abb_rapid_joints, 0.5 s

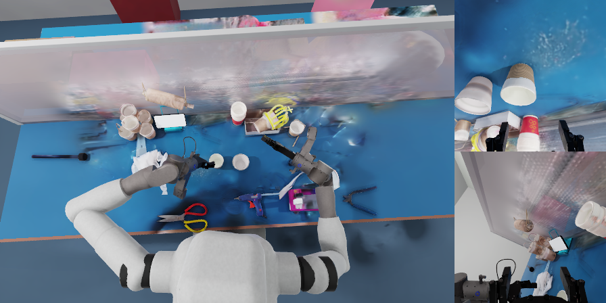R joints -3 35 1 -99 89 45 27, 454 -149 227, 53 84 7, 39 -18 -90, 69. L joints -62 54 71 -122 51 -47 -60, 385 103 141, 36 -27 -89, 45 89 -8, 69. Camera 137 -17 1119, 28 2 -96, 1 -100 -2
T_ROB_R: MoveAbsJ [-2.7,34.6,0.7,-99.4,89.0,45.0,26.9], vmax, fine, tool0;
T_ROB_R: g_MoveTo 68.9;
T_ROB_L: MoveAbsJ [-62.3,54.3,71.2,-121.9,51.1,-47.4,-60.4], vmax, fine, tool0;
T_ROB_L: g_MoveTo 69.3;

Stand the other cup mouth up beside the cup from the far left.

Stop;
